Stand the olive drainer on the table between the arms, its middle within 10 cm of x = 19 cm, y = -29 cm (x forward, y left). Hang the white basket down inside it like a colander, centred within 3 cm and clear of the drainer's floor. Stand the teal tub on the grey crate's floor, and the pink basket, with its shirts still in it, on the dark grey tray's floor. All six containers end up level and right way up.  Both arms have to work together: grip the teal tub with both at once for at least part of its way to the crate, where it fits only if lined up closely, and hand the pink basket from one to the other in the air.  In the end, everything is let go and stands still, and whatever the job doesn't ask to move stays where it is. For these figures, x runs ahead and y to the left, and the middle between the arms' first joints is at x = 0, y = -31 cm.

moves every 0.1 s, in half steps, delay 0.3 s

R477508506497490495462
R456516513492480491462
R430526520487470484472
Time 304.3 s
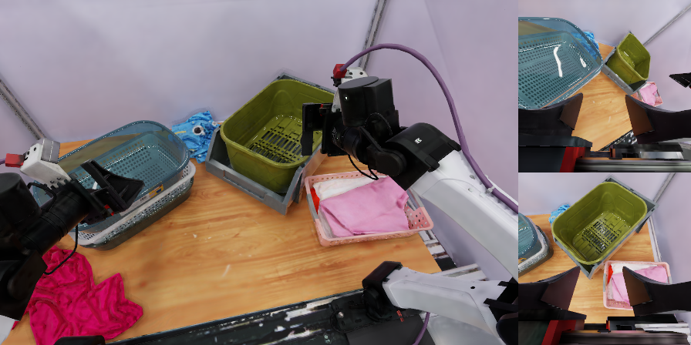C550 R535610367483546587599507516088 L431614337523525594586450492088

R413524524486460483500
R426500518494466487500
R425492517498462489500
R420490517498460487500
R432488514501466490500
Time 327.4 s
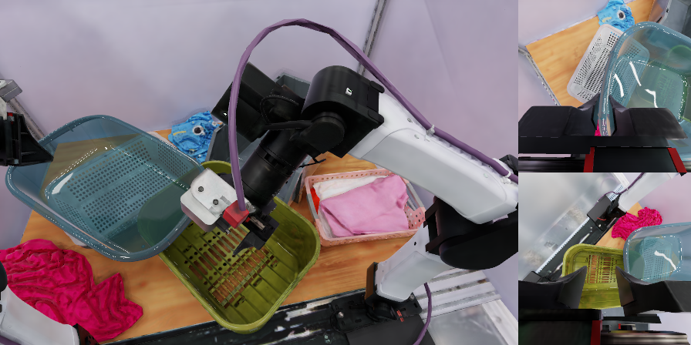C550 R481599300440565453424472559059 L385613359534563570593486467017

R487504509494496494500 L572526478480524473490
R491506508494496494500 L568524479480522473490
R493506507494496494500 L565524478480520473490
R493506507494496494500 L562524478480518473490
R492506510494498494500 L561524476478518471490
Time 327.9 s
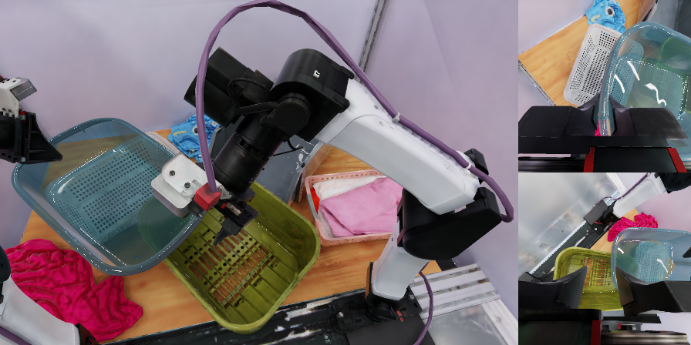C550 R475596302441564451422472556059 L389614360541564565589487457017

R492508510494498494500 L561524476478518471490
R498508508494498494500 L559524477480516470490
R502508506494500494500 L558526476480514470490
R508510504493500493500 L557524474478512471490
R508510504494500492500 L554524473478510471490
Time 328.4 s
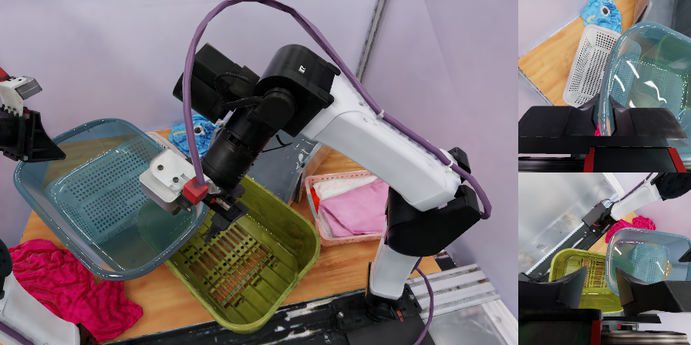C550 R471595302441563449422471555059 L391614361544565563587487452017

R508510504494500492500 L554524473478510471490
R509510506496500493500 L554524473478510471490
R508512504496500493500 L550524474480510473490
R507508503497500495500 L539522476482506476490
R504508499 L527516475484504484490
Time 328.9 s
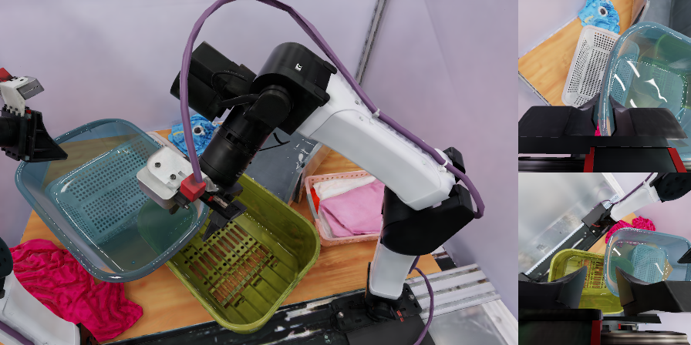C550 R471595303442563448421472555059 L392614361546564562586486451017

R502506499 L517510479488502489490
R500504500 L511506483491500494490
R498504501 L505506489493500497490
L501504494
hold
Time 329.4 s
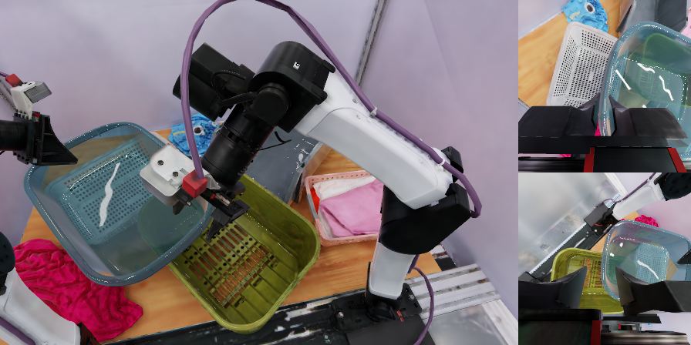C550 R472596303443563447421475555059 L397616359554563556582475449017

hold
L497502502
L497500502
L497500502
L497502502
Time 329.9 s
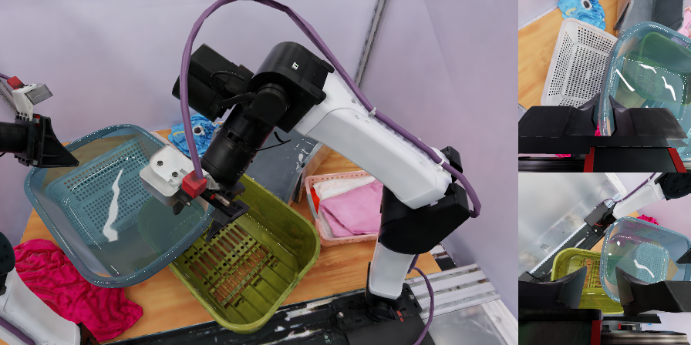C550 R472596303443563447421475555059 L398617358555563554582472449017

L497502502
L497500502
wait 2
R488528503
R480556506
R476562507500500500500
R473550511504502509500
R471536514508502519500
R479518512508502519500
R482504512508500519500
R479492512506500520500
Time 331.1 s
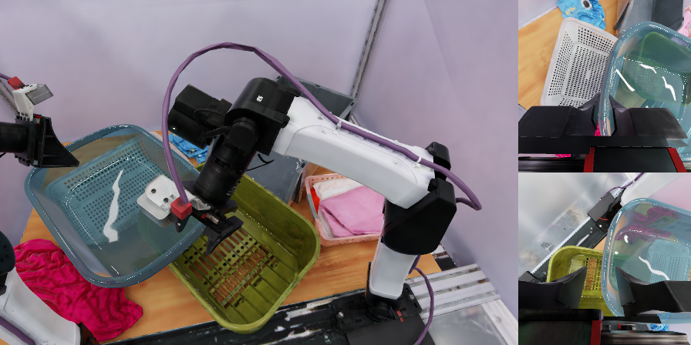C550 R470612304450567445419485556059 L398617358555563554582472449017

R487488509507500517500
R493484504504500514500
R497474502504500514500 L503496501
R500472500504500514500 L504496499
R502474499505498511500 L504496499
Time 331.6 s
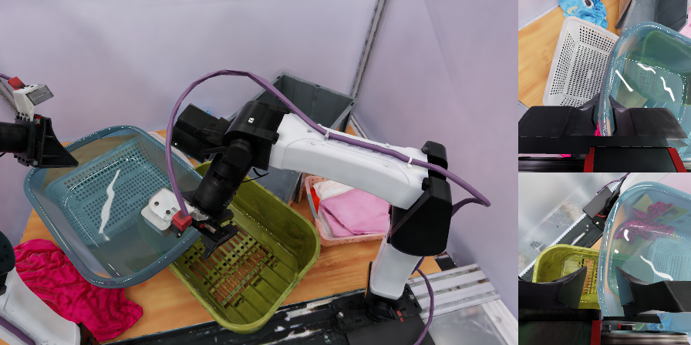C550 R467619306448566446419482557059 L397617358554564554582473450017

R503472498505498511500 L504496499
R503474498504498509460 L504496499
R502480499503500508460 L504496499
R499486498501500504460 L503496501
R497494499501500502478 L503496501
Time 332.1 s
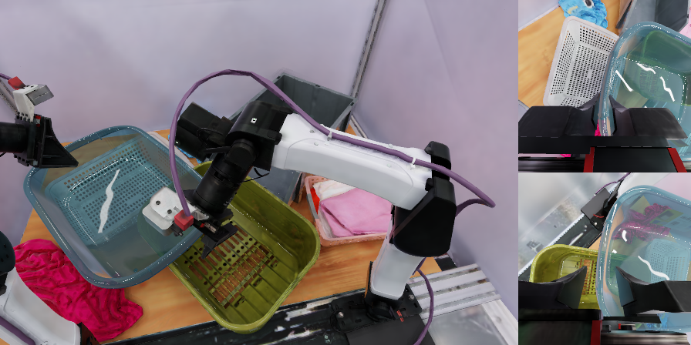C550 R467618306446565447420479556054 L397617358554564554582474449017

R496500501500500500482 L502496499
R496502501500500500483
R496502501500500500483
R517502503500504500490 L528500510501502497490
R535502506500508500490 L555500521501506497490
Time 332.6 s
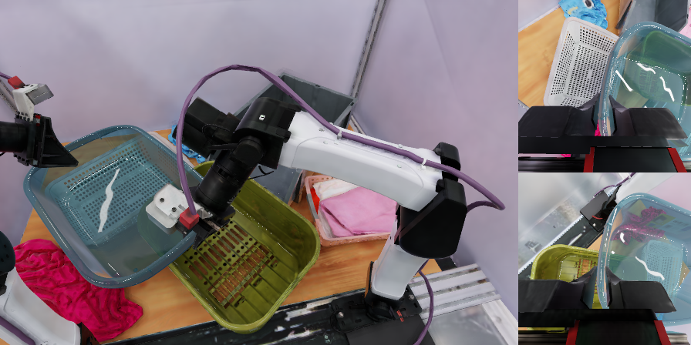C550 R467616306444564447420476556018 L397617358554564554582474449017

R556504508500510500490 L580500531501510497490
R567502511500512500490 L593502532498510497490
R560502508500510500490 L583502527499508498490
R557506510500510500490 L579500524500506500490
R558508512500510500490 L577502526500506500490
R554510512500510500490 L573502523500504500490
R557510513501510502490 L577502526500506500490
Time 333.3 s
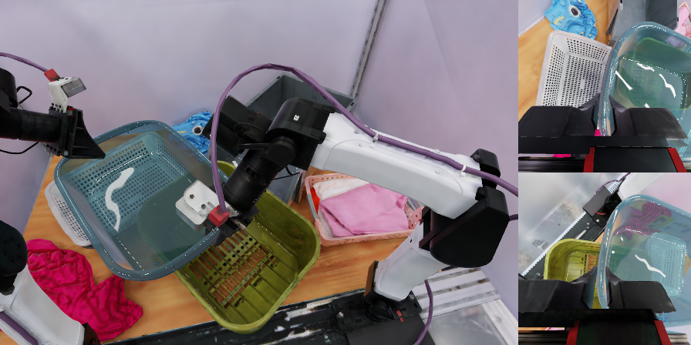C550 R478615307441564451424476560017 L412617364559564550578473443017

R558510514501512502490 L579504529501506502490
R552512516501510502490 L572504529501506502490
R554510517500512500490 L577506533500506500490
R552510521502512499490 L578504537501508502490
R549510523503512501490 L572498536503506501490
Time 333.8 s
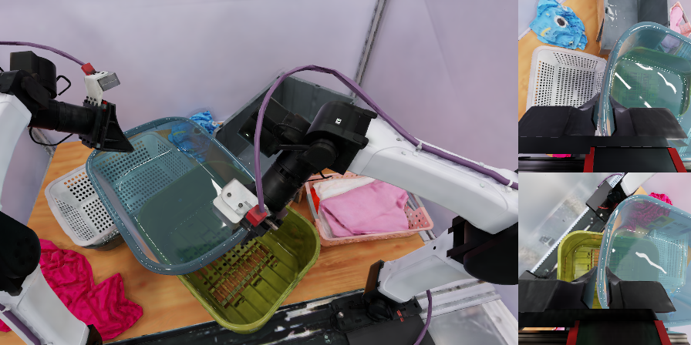C550 R490615307438563454428476565017 L427617369561564546574473439017

R552510523504512502490 L576496538504506502490
R553512522506512501490 L578496537504506502490
R549512523506510501490 L572494536506506501490
R552510523506512501490 L573496538506506501490
R552510523504510502490 L572498536504506502490
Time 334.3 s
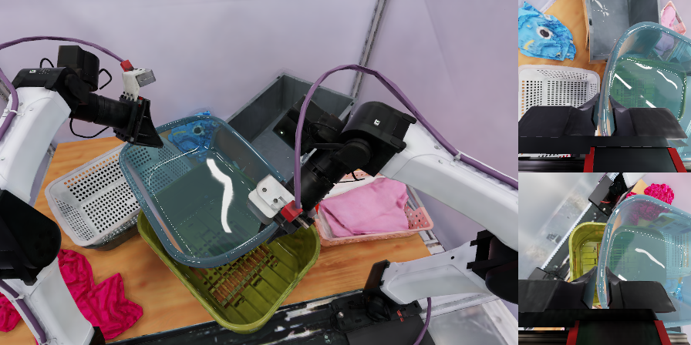C550 R500615308435563457432478570017 L441619374564565541570471435017

R533510521506508501490 L550496529504504502533
R517508515503504501490 L525498517504500502533
R502508511 L501498504502496503530
R497508507 L487500513507496507500
R498508504 L485500517511496509500
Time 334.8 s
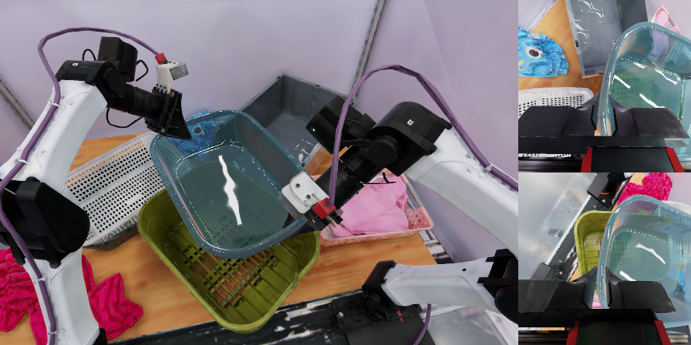C550 R511616311432563463438476575017 L458618380568564536565471430033

R498508504 L482500519514496510500
R498508504 L483498521514496510500
R498508504 L479476523513496508500
R497504502 L479452523512498507500
L479430523516496502500
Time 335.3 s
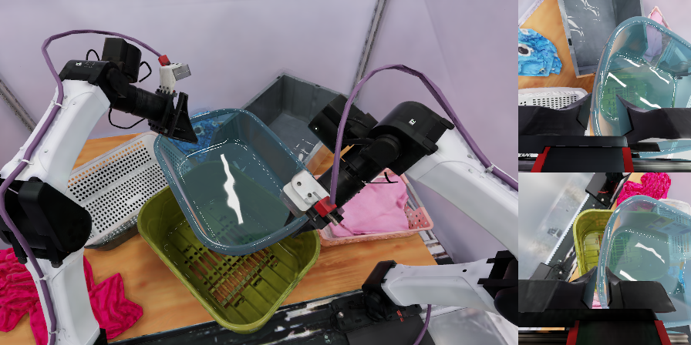C550 R511616312431563464438476575017 L460618378569564534565467431049

L478438517513492498500
L474468505503490498500
L478488503498490497500
L483478504502490496500
L487476506504492495500
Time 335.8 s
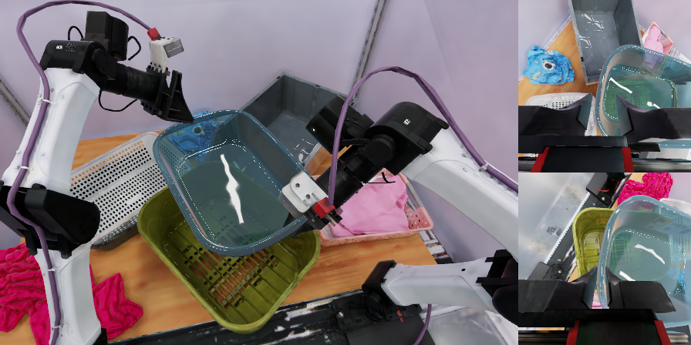C550 R511617312432563463437476574017 L458606383568559544566477428049

L489470505506492494500
L489464505508492494500
L490460507510492493500
L491454504513492494500
L491450504514494493500
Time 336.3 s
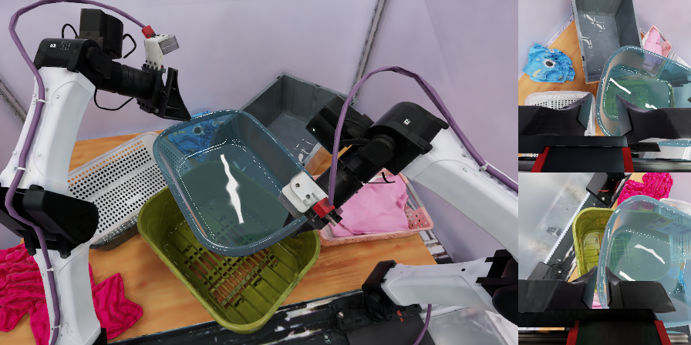C550 R511617312432563463437476574017 L457604383568558545568475431049

L489446502516494494500
L488452501513494494500
L490460499511496495500
L490464499509496496500
L490466499509496496500
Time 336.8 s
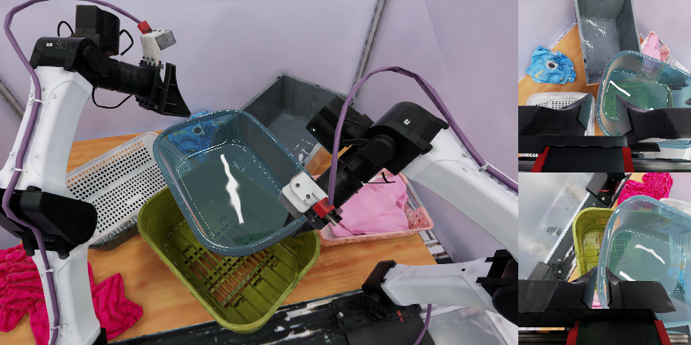C550 R511617312432563463437476574017 L457602383568556548569475432049

L492466498509496496500
L492468498509498496500
L492470498509498499500
L494480499506500498500
L500492500
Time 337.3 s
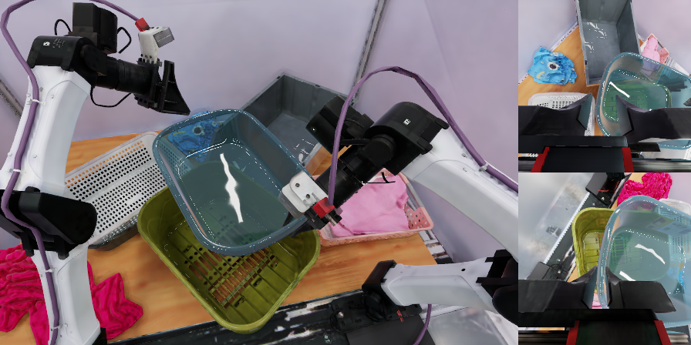C550 R511617312432563463438476574017 L457600384568554549569475432049

L502506499
L502510499
L502510499
L500510500
L500504500
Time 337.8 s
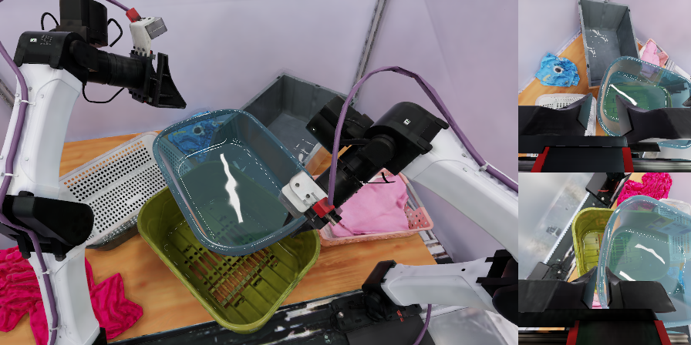C550 R511617312432563463438476574017 L456596384568551552570478432049

hold
hold
hold
L476500489497488499490
L452500479494476499490
L427504469491464497492
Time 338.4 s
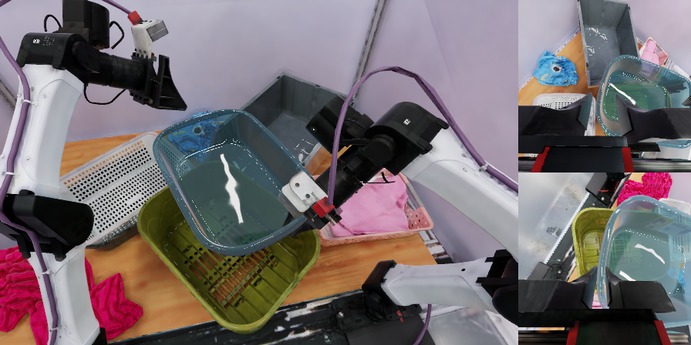C550 R511617312432563463438476574017 L456597383568552551569476432049

L412494472494456499500
L423494486500460500500
R499494513501510502490 L425510488496458501500
R496488527501520502490 L425528488490456499500
R497486531501522502490 L428534490489460498500
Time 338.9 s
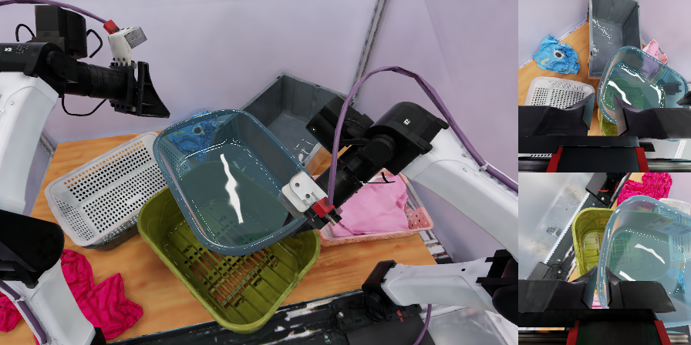C550 R511617312432563463438476574017 L446597376562554557578471444040

R494486545503530501490 L423536489489458498500
R492488556504536499490 L422536487491458497500
R492490560506536498490 L426540487491460497500
R492492570509540499490 L424546483491460497500
R490494576509542499490 L422550484493460497500
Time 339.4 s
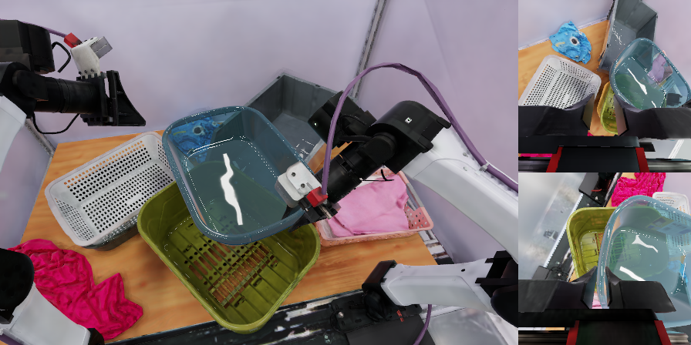C550 R510616316428562468445478581017 L433600371549556567587467464040

R488496580508542497490 L424556483493460497500
R487498585508544497490 L421558483492458496500
R485502589507544496490 L420556484495458496500
R486502591508544494490 L421556485494460494500
R486500598509546496490 L417558483494458494500
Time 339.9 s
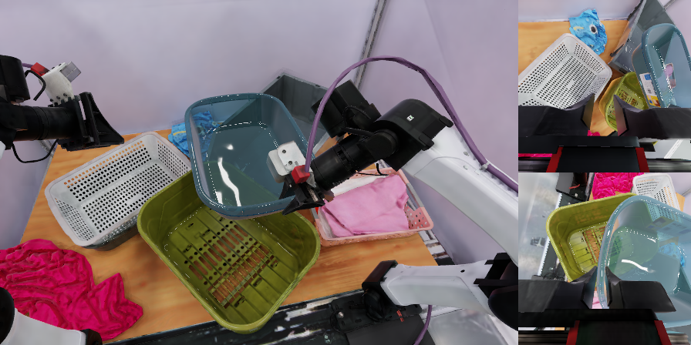C550 R508615325423562483463478590017 L419609364536558573591461486040

R487496603511548498490 L418556482494460494500
R486492605511548498490 L420558481494460494500
R487490610513548498490 L419558479494460494500
R485488615513548498490 L419558479496460493500
R488486616514548500490 L419560479496460493500
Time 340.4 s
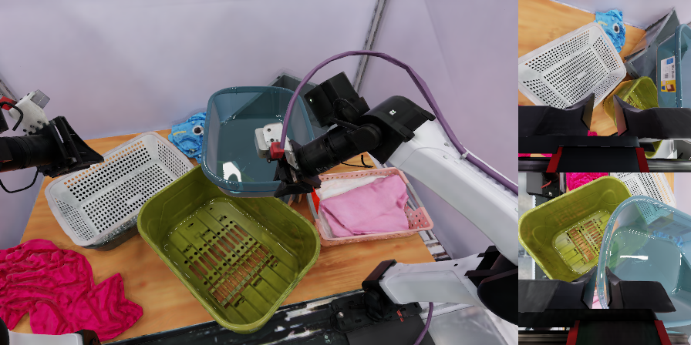C550 R505617337423564499482481597017 L405618358521560577589456509040

R489486620514548500490 L420560477496460493500
R490486622514550500490 L420560477496460493500
R491486624516550499490 L418558475496460493500
R492486628516550499490 L418558475496460493500
R496488628516550499490 L418560475497462492500
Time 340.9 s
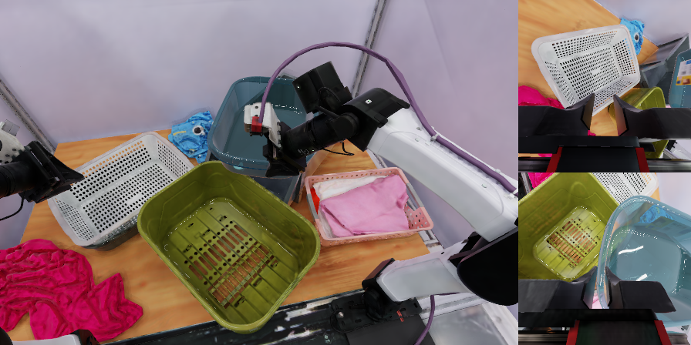C550 R502618352426565515504482598017 L392628351507561579582451531040

R498486624516546499490 L427556477498464494500
R504484603516540499490 L440548482498472497500
R505482588516536499490 L452542489498476497500
R507480575516530499490 L458538492499480498500
R508480569516528499490 L460540491496482498500
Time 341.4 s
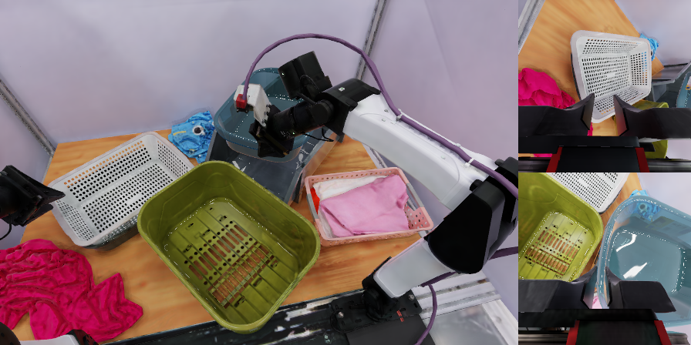C550 R499620369432566530524482595017 L378638345493562578570447548040

R510482565516526499490 L465542490495484496500
R511484560515524497490 L468538492493486497500
R513484556515522497490 L472540494493486497500
R512480554515522497490 L477546494492488496500
R513482552515520497490 L476548492492488496500
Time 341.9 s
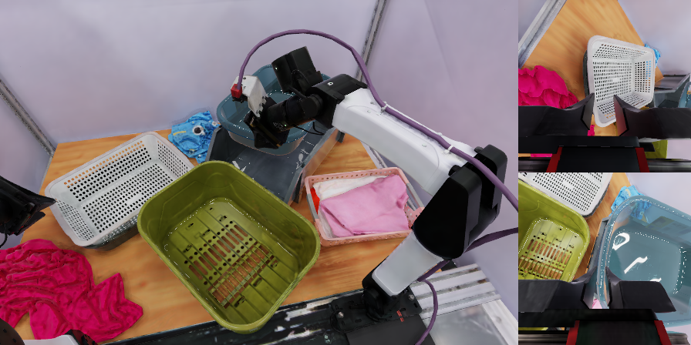C550 R498621376434566536533482593017 L372641343487561578564445553040

R513482552515522497490 L474548491492488496500
R512482547515520497490 L477544494492488496500
R514480543515518497490 L483540497492490496500
R514480539515516497490 L487536499491492497500
R514478536515516497490 L487536499491494497500
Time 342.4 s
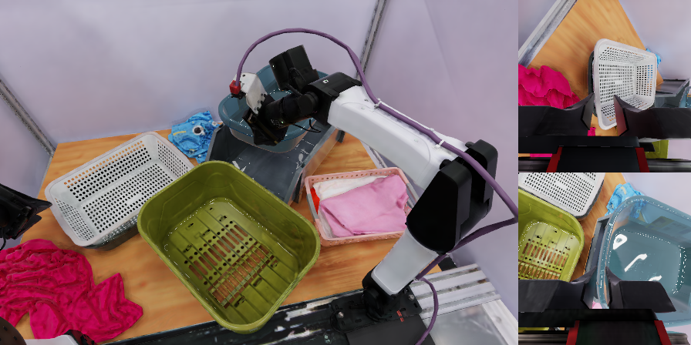C550 R497622380436566539537482591017 L370643341484560578562444556040

R514478536515514497490 L489536498491494497500
R514480536515514497490 L489536498491494497500
R514482532513514498490 L491532497491494497500
R512488526511510498490 L495520496493496497500
R510494515506508498490 L497506499
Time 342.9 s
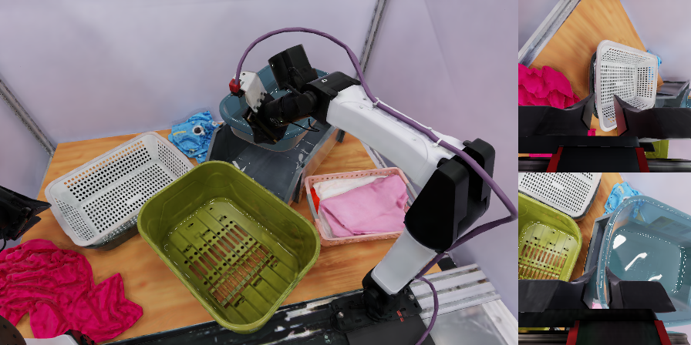C550 R497621381437566541539481590017 L369644341483561578560444557040

R506498506
hold
hold
R499502496
R499502496
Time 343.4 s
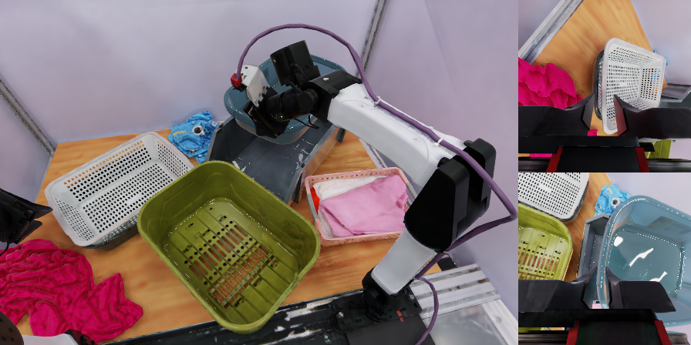C550 R499619385440564548543475587017 L368648341482563575558445560040

R499502496
R499502496
R499502496
R499502496
R499502496
R499502496
R498528494493498504490
R499552491487498509490
R502580492483498511490
R502590489483498511490
R498584494492498510490
R493574497499498510490
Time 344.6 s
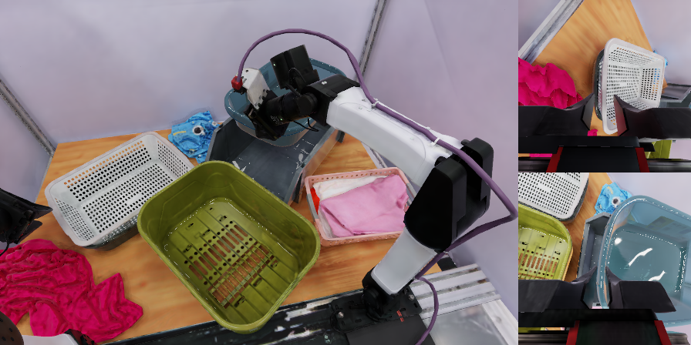C550 R499624385440565547544478587017 L368648341482564575558445560040

R489568502506498508490
R492568506507498507490
R493566507509500506490 L513522513
R493570507511500502490 L524546525
R494558506510500501490 L525552527
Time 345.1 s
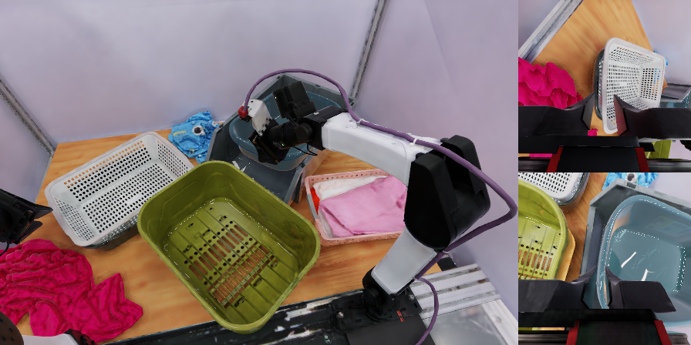C550 R500643383439567541544486588017 L368648341482564575558445561040

R496566508511500498490 L523558523
R498580508512500492490 L509546518502496503500
R498592508512500489490 L503536519504496507500
R499596503511498488490 L506538520504496507500
R498570501511498491490 L504528514503496508500
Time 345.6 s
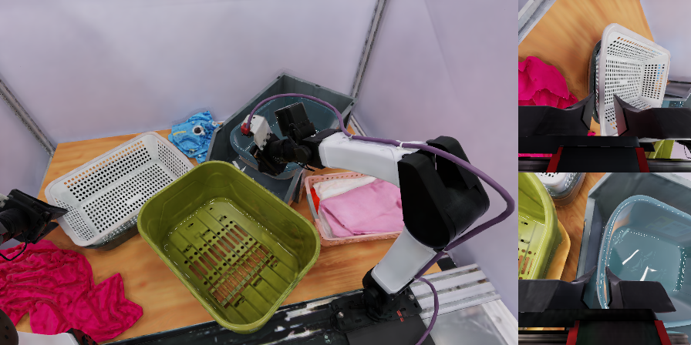C550 R500653384437564545545483588017 L373655344485565575558444560040

R499540503509498492490 L500518507502496506500
R497522499504498495490 L494508502502496506500
R498518497 L491506501502496506500
R498520494501498494490 L494508499501496504500
R500522493501498494490 L493508497501496504500
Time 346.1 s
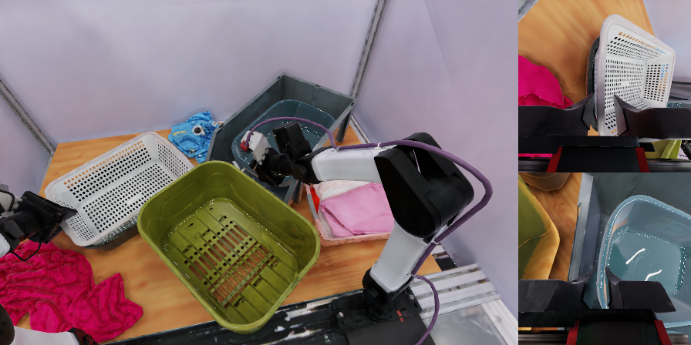C550 R501664385439563548545477586017 L375660347485564575558444559040

R500520493501498494490 L498510497
R502516492 L499508498
R501508494499498496517 L499502498499498503460
R501504497499498498517 L500498500501500502460
R501502497499500498516 L503500501500500500475
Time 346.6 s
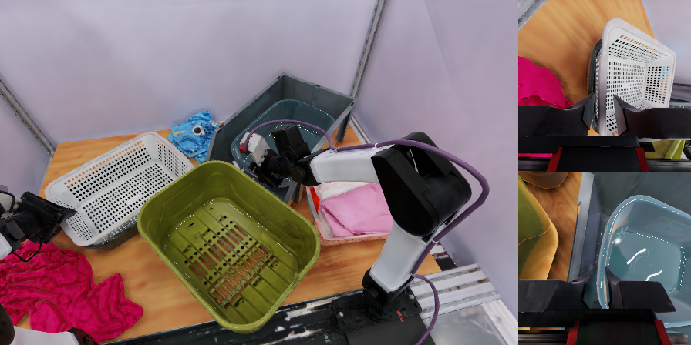C550 R500666385440563549544475586017 L374660347483563575558445560040

R502508492493500500500 L502500499500500500487
R502510489490500499500 L502500499500500500487
R501512487490500499500 L502500499500502500487
R502512489490500499500
R499482481491500501500 L503478501
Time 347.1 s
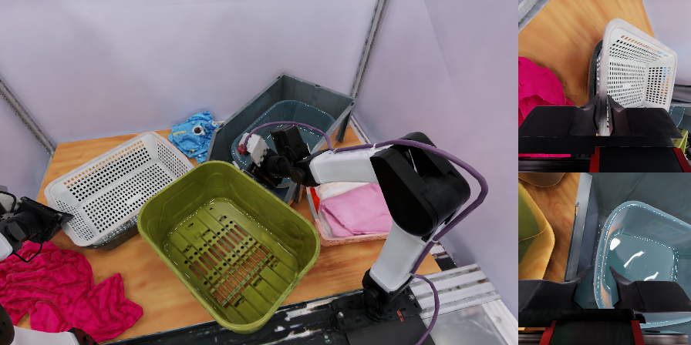C550 R500665386441562551544471585033 L374660347482563575558445560014

R495454474493500500500 L504458502
R492410477 L504422509
R488370479 L503386515
R491344489 L499354527506502498490
R501344494 L493336533511500498490
R511364491497504499500 L493334536511500495490
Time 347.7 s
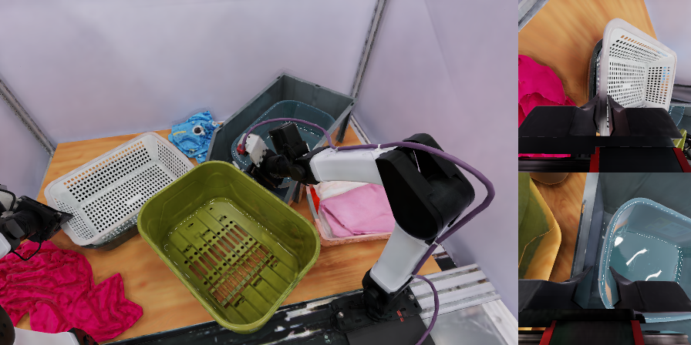C550 R500662383441565548542474587033 L374658347482565574558446562014

R514384486492504496500 L496338534509500492490
R517428482492504496500 L501358531508500490490
R517460482492504496500 L505390526504500488490
R517488482493504497500 L509424518500500486490
R513492487496504498500 L509440513500500486490
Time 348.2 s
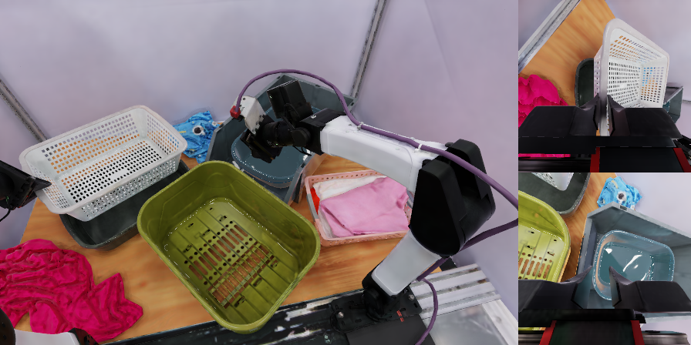C550 R497636385439561550542472586033 L371634353481562576559445559014

R507484493 L508442512502500489490
R505480497 L505440511506500491490
R503480498 L506440513507502493490
R502480499 L504444514508502494490
R501482502 L504448514508502494490
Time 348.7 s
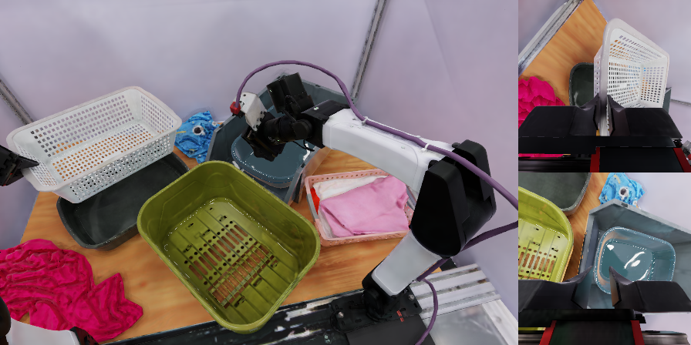C550 R498634383441565547542475587033 L370620357483563576557444560014

R499490503 L506452513508502494490
R498496504 L506450513508502494490
L506448516509502496490
L507452514509502496490
L508458512509502496490
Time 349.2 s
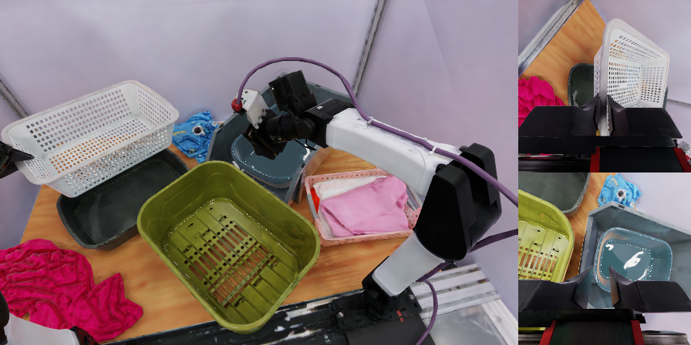C550 R499631382441564549543474586033 L370616357483564575556444561014

L507464510509502496490
L506466508509502496490
L504464509511502498490
L504462509511502498490
L504466509511502498490
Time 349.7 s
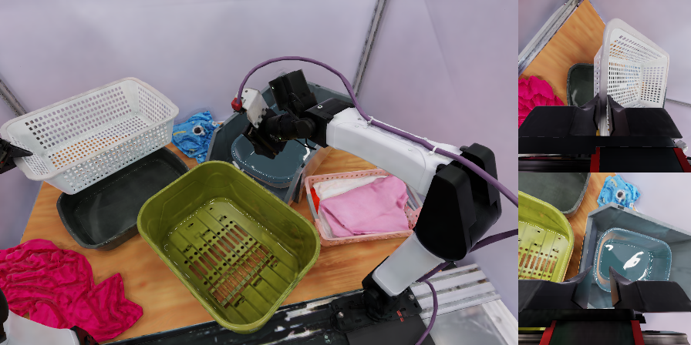C550 R499630382440564549543474586033 L370614358484564575556443561014

L506476508508502497490
L505490504505502497490
hold
hold
hold
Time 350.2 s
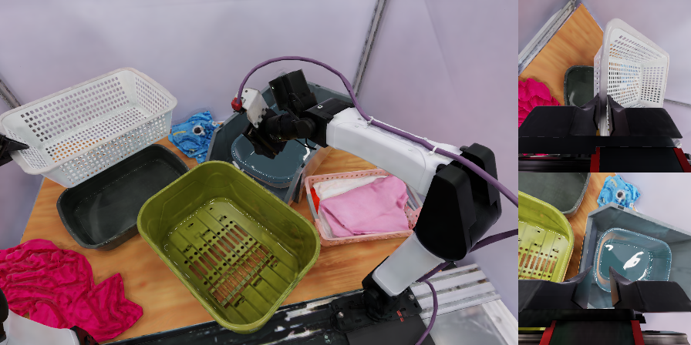C550 R499630382440564549543474586033 L370609359484561577555441559014

hold
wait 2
R513500494496512501505
R528498488493524500505
R546492479489538502500
R561490469487548502500
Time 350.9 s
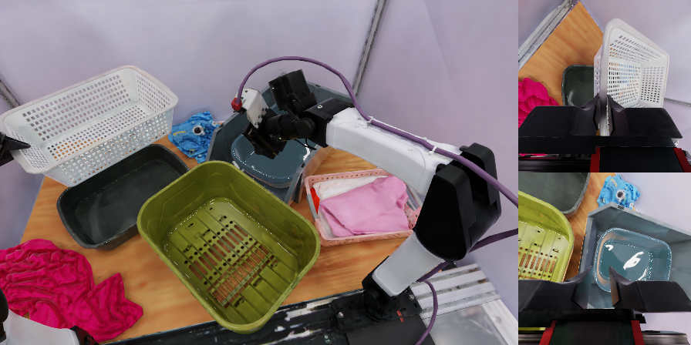C550 R499631382441564549544474586034 L371609359485561578555440558014

R574486460488554503500
R581494456485558503500
R583510452482560502500
R583522452479562502500
R583528452479562502500
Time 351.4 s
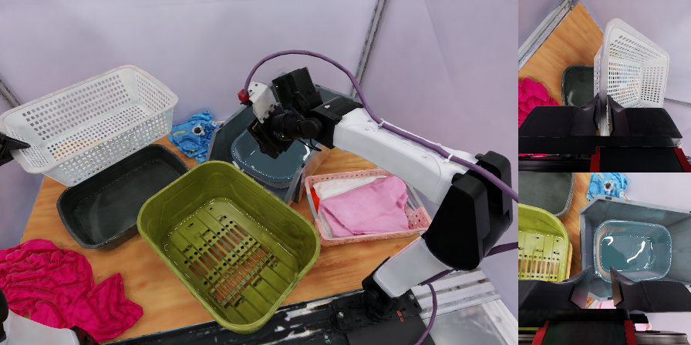C550 R505627380450564558561479576038 L371609359485561578555440558014

R585530451479564502500
R585532451481564503500
R585536451483564504500
R584540449484564506500
R584542449484564506500
